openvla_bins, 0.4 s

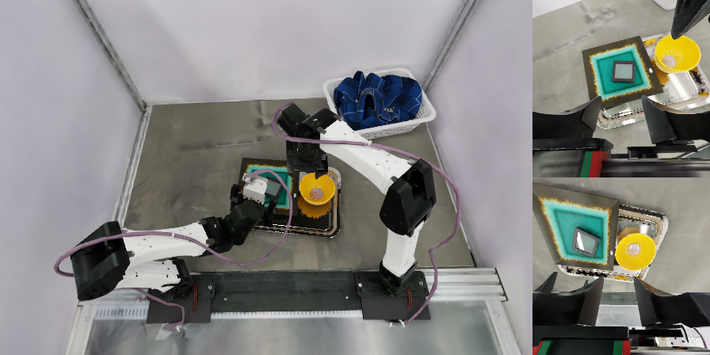R 117 -11 899, 4 25 97, 100 -4 -3, 59. L -23 76 924, 32 -52 79, 94 30 -18, 82. Camera 938, -5 -50 -86

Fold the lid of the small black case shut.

128 129 129 128 128 128 176 128 128 128 127 128 129 244
